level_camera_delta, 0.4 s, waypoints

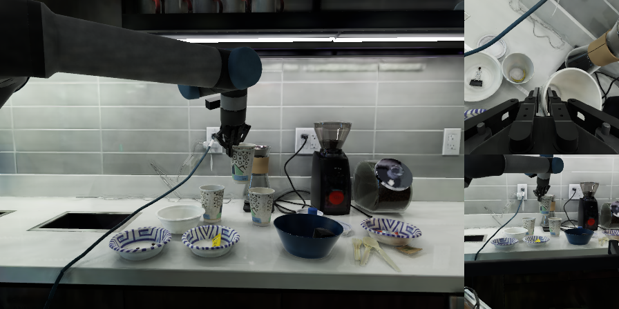R -1 72 829, -3 87 49, 80 -28 54, 11. Camera 319, 0 10 99, 100 0 0

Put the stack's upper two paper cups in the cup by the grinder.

R558509489499506501501
